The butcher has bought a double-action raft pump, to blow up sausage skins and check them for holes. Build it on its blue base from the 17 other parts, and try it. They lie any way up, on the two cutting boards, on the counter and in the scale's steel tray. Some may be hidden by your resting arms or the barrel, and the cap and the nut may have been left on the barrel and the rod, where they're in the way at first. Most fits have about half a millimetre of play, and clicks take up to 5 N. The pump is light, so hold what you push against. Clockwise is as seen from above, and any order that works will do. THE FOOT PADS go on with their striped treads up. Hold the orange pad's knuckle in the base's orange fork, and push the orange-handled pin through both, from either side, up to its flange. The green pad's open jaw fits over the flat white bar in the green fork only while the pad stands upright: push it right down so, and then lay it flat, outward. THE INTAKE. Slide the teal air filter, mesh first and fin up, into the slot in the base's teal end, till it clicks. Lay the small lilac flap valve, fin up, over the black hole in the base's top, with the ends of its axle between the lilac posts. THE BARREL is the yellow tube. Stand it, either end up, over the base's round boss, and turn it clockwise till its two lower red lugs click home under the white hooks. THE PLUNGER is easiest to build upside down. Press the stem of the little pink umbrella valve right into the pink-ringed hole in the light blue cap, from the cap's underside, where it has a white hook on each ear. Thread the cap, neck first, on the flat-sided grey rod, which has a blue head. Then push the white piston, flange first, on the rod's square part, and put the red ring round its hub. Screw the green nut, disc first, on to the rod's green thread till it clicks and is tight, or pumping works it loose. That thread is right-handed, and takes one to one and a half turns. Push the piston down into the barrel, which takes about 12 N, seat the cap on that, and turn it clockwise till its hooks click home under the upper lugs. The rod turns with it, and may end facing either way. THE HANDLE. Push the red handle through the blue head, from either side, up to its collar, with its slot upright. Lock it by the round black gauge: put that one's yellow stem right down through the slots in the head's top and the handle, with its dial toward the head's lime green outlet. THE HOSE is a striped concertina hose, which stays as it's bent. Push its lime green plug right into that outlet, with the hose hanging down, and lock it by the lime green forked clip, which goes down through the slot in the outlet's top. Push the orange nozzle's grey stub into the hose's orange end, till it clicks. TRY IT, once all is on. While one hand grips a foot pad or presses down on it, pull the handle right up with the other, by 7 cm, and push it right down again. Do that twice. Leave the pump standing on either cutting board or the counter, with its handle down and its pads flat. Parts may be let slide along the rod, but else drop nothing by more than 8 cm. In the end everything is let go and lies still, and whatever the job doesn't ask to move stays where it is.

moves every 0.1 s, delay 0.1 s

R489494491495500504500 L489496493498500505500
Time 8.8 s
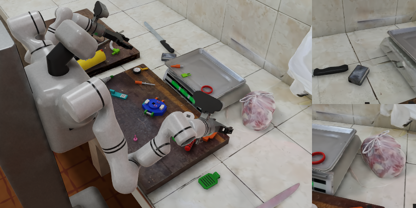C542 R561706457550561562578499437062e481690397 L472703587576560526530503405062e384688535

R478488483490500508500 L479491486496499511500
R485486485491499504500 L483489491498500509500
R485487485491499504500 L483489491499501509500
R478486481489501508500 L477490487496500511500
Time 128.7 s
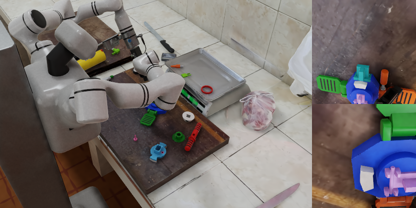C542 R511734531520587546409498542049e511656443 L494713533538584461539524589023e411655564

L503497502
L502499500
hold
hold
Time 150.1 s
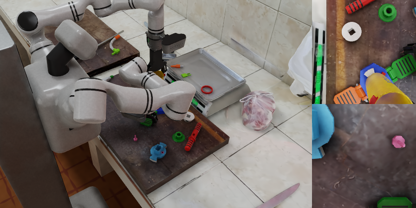C542 R493734489511597523408500540058e517653429 L502698513500600499420499440061e454624530

R498503501501500501477 L502500498501500500482
R499501500500500501477 L501500499501500501482
R499501500500500500486 L500500499500500500487
R499501500500500500487e498504500 L500500500500500500487
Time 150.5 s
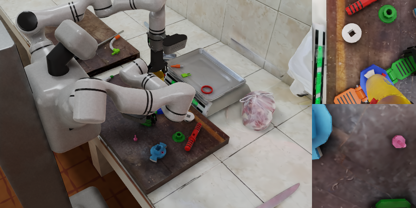C542 R493735489510597524409499540049e517654428 L503698512500600500420500440058e454624528

R499500500500500500487 L500500500500501500487
R499500500500500500487
hold
hold
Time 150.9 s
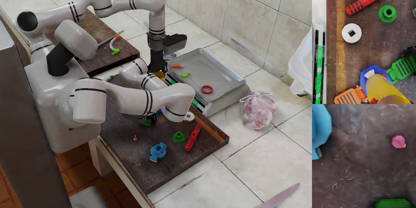C542 R493735489510597524409500541049e517655428 L503698513500600500420500441058e454624529

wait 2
L500500500500523500490
L500500500500546500490
L500500500500552500490
L500500500500553500490
L500500500500552500490
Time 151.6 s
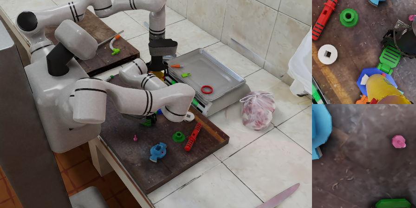C542 R493735489510597524409500540049e517655428 L503698513500600500400500503058e455624528

L500500500500552500490
L501501500499536500490
L501502500499519500490
L500501500500515500490
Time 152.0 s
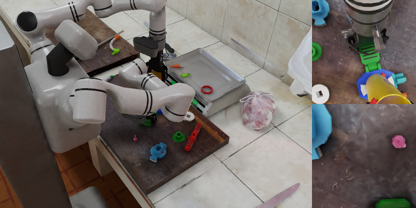C542 R493735489510597524409500540049e517655428 L503698513499600500421500561058e455624528

L500501500500515500490
L501501500500516500490
L501501500500516500490
L500501499500515500490
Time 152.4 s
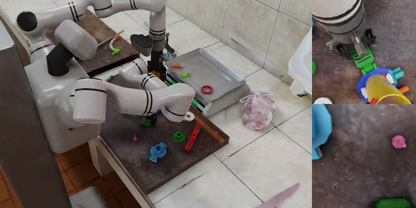C542 R493735489510597524409500540049e517655428 L503698513499600500438500578058e455624527

L500501500500515500490
L500501500500515500490
L500500500500515500490
L500500500500516500490
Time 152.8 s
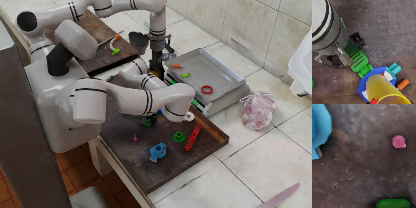C542 R493735489510597524409500540049e517655428 L503698513499600500457500590058e455623527

L500500500500516500490
L500500500500516500490
L500500500500515500490
L500500500499515500490
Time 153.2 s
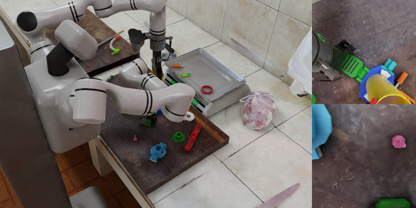C542 R493735489510597524409500540049e517655428 L503698513499600500477500597058e455623527

L500500500499516500490
L500501500500516500490
L500501500500516500490
R502500499 L500500500500516500490
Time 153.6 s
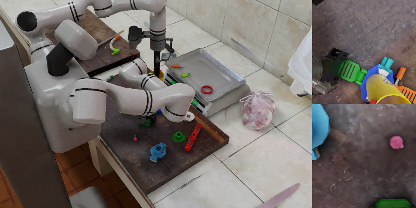C542 R492735489509597524409499540049e517655428 L503698513499600500502500600058e455623527

R503500499 L499500500500517500490
R504501498499500499486 L498501501500511500490e500505501
R505501497499500498485 L497501502501505501490e500505500
R504501496499500499485 L495501503
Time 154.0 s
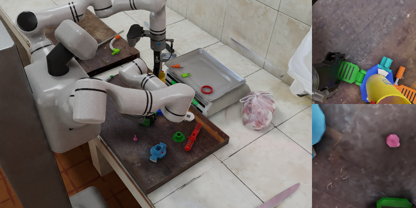C542 R491735490509596525409498540052e517655428 L504697512501600499518501598058e455624528

R504501496499500499485 L495501502
R504501496 L496501502
R504501497 L496501503
R504501496 L496501502
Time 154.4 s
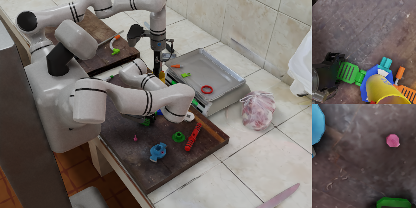C542 R491735490509596525408498540052e517655428 L504697512501600499518501598058e455624527

R504501496 L496501502
R504501496 L496501502
R504501496 L496501502
R504501496 L496501502
R505501496 L496501502
R505501496 L497501502
R505501496 L497501502501501501514
R505501496 L497501502501501501505
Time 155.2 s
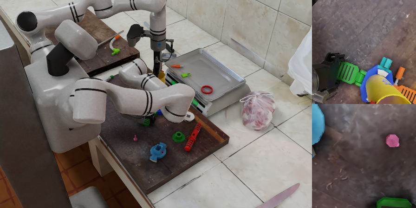C542 R491735490509596525408498540052e517655428 L504697512501600499519501598058e455624527

R505501496 L497501502
R504501497
R504501497
R504501497
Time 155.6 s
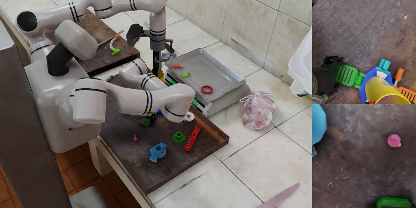C542 R491735490509596525408498539052e517655428 L503697512500600500520500598061e455624527

R503501497 L501486501499500499500
R503501497 L502473500
R502501497 L504467500499499497500
R498503495 L509470497499499494500
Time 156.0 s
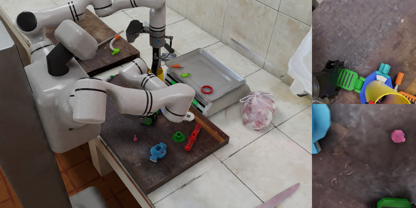C542 R493734491511596525408500540052e517655428 L502693513499600500521500598062e455622526

R496503496 L512475498498499492500
R494505493498500502490 L513477497498500492500
R492507490497500502490 L513480499498499493500
R490508488496500503490 L514481500499498493500
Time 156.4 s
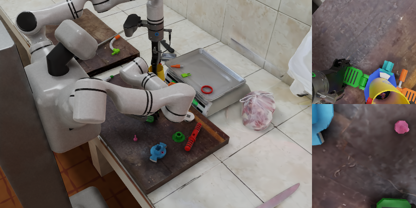C542 R495733493513595528409500541052e517655428 L503687512503600499521501598062e454619528

R489509487495500503490 L514481501499498493500
R489509486495500503490 L514481502499499493500
R489510485495499503490 L514482502499498493500
R489510484494499503490 L515481503500498493500
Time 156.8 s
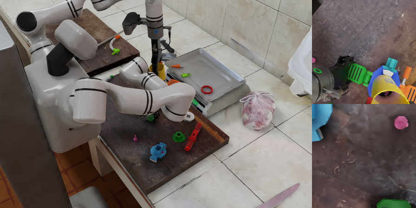C542 R496732494513595529409500541052e517655428 L504684510506600497522502598062e453618529

R488510483494500504490 L515482504500498493500
R488510483494500504490 L514483504500498493500
R487511482494500504490 L513485504500498494500
R487512482494499504490 L513487504500498495500
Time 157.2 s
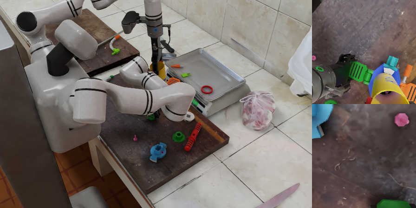C542 R496732495514595530409500541052e517654429 L504683510508600497522501598062e453617530

R487512482494499504490 L513487504500498495500
R487512481494500504490 L513488504500498494500
R487512481494500504490 L513488504500498494500
R487512481494500504490 L513488504500498495500
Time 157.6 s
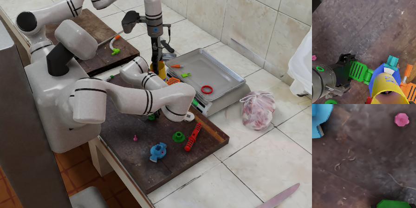C542 R496732495514595530409500541052e517654428 L504682510508600497522501597062e453617530

R487512482494499503490 L513488504500497495500
R487512482494499503490 L513488504500497495500
R487512482494500504490 L513489504501498495500
R487512482494500504490 L512489504501498495500
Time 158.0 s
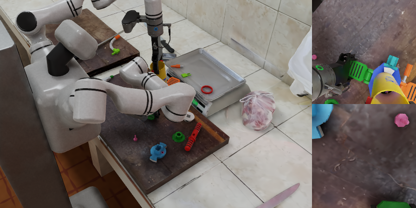C542 R496732494514594530409500541052e517655428 L505682510508600496522502598062e453617530

R487512482494500504490 L512490504501498495500
R487511482494499504490 L512490504500498495500
R488511483494499504490 L512490504500498495500
R488511483494500504490 L512490504500498495500
R487511483494500504490 L512490504501498495500
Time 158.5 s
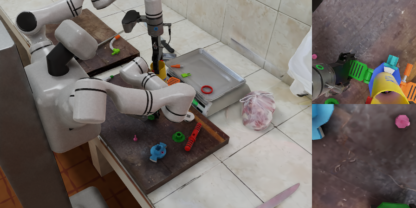C542 R496732494514595529409500541051e517655428 L505682510508600496522502598062e453616530

R487511483494500503490 L511490505501498495500
R488511483494500503490 L511490505500498495500
R488510484494499503490 L512490505500497495500
R488510484495499504490 L512490505501497495500
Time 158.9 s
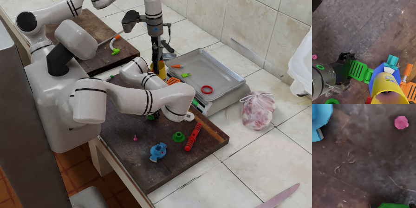C542 R496732494514595529409501541051e517655428 L505682510508600496522502597062e453616530

R488510484495499504490 L512490505501498495500
R488510484495500504490 L512490505501498495500
R488510484494500503490 L512490505501498495500
R488510484495500503490 L512490505501498495500
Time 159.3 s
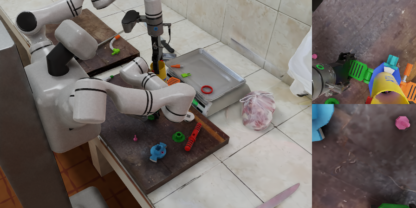C542 R496732494514595529409501541051e517655428 L505682510508600496522502598062e453616530

R488510485495499504490 L512491505501498495500
R488510485495499504490 L512491505501498495500
R488510484495500504490 L512491505500498495500
R487510484495500504490 L511491505500498496500
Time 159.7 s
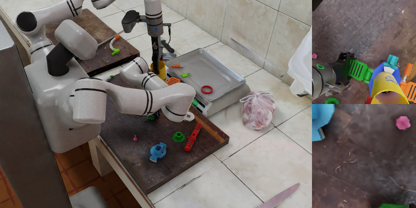C542 R496732494513595529409501541051e517655428 L505682510509600496522502598062e453616530

R500500500500500500490 L500500500500500500500
hold
R498501498 L500503501
R497501499 L500502501
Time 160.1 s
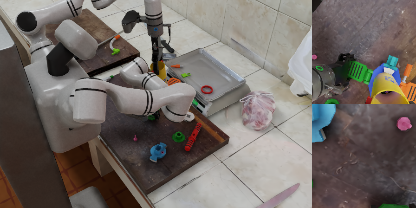C542 R496732493514595529409501541051e517654428 L505682510508600496523502597062e453617530

R497501500 L502500501e499500503
R498500501 L503498501
R498500501 L503497501
R498500501 L503497501499499499482
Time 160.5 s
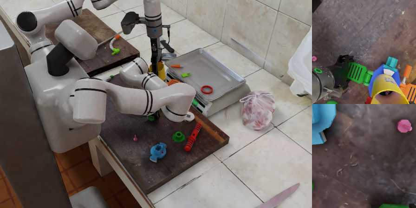C542 R496733493514595528409501541051e517654428 L504683510508600496523502597062e452618531

R498500501 L504497501499499499482
L503498500500499499482
L503498500
L503499500
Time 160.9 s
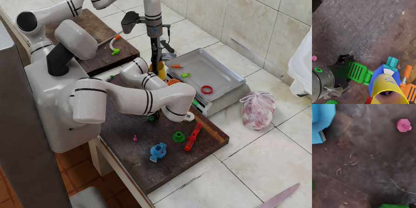C542 R496733493514595528409501541051e517654428 L504683510508600496522502597062e452617531

R498500500500500501514 L502499500
R499500500500500501511 L502499500
R500500500500500500509
R502499501 L498501498
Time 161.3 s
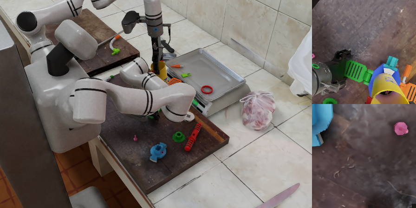C542 R495733493512595528409500540060e517654428 L505682511509600497522501598062e452617531

L498501498
L498501499
hold
R499491498
R498484496
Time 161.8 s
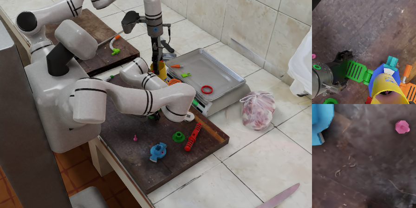C542 R495732493513595528409500541061e517654428 L505682511509600496522501598062e452617531

R500487497
R500490497
R499489497
R499489497
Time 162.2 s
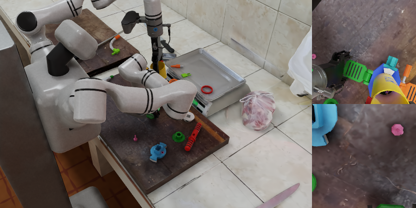C542 R495727491513595528409500541061e518652428 L505682510509600496522502598062e452617531

R500492497
R500493498
R500493498
R500493498
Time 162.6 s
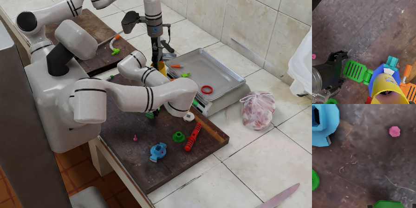C542 R494724490513595528409500541061e519650428 L505682510509600496522502598062e452617531

R500493498
R500496499
hold
hold
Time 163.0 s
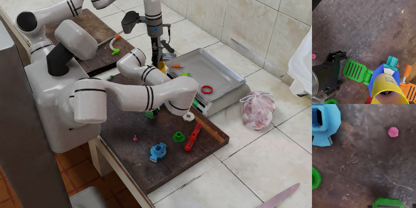C542 R494722490513595528409500541061e519648428 L505682510509600496522502598062e452617531

hold
L498506498498495503490
L496512497496490506490
L496517498495489508490
L497518500496491507490
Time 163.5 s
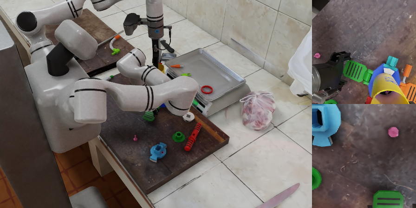C542 R494722490513595528409500541061e519648428 L504686510504600493513506599062e453618529

L498512500498494504490
L501510501498498502490
L502509504497499501490
L501507504
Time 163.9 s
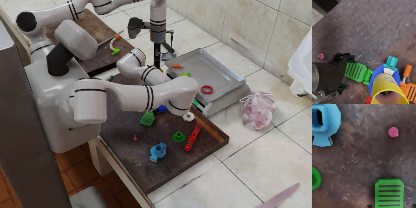C542 R494722490513595528409500541061e519648428 L503691510499599489506511599062e455620526

L500506503498499500490
L501506503
L501504502
L501503501498500500490
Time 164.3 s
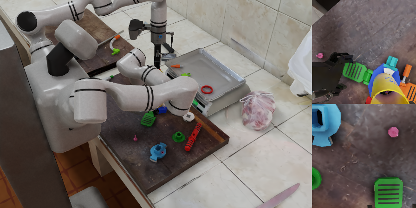C542 R494722490513595528409500541061e519648428 L503693512498599487505513599062e455622527

L501504502
L501502501499500500514
hold
hold
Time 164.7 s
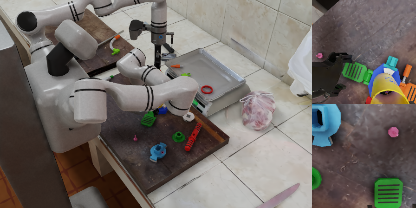C542 R494722490513595528409500541061e519648428 L503694512498599486506514599062e455623528

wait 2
L501501500504500499500
L501502501509499498500
L500502502510496499500
L499501503509493499500
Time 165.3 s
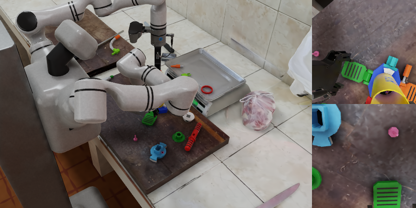C542 R494722490513595528409500541061e519648428 L504695511500600492503508600062e455623528

L499501504506491500500
L499502507504490500500
L499502508503488500500
L499502508503488500500
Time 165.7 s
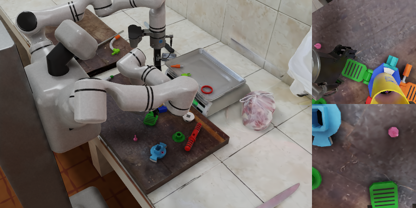C542 R494722490513595528409500541061e519648428 L503694510501600497490503599062e455623527

L499502508502487500500
L499502507502488501500
L499502507502488501500
L499501506502487501500
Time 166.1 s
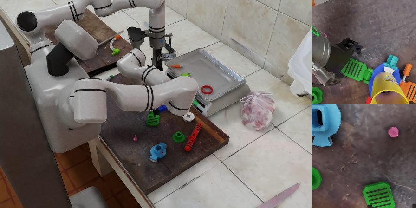C542 R494722490513595528409500541061e519648428 L503694510501600497473503596062e455623528

L498501507502487500500
L498502507502487500500
L498502508502493501500
L499502509502498501500
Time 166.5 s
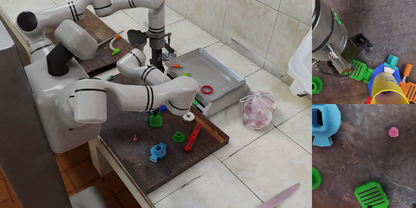C542 R494722490513595528409500541061e519648428 L503694509502600497458503591062e455623528

L499501509
L498501509503498501500
L498502509503498501500
L498502508
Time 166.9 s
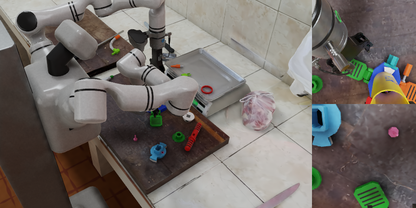C542 R494722490513595528409500541061e519648428 L503694510501600497457503590062e455623527

L498501507
L499501506
L499501506
L498501506
L498502506
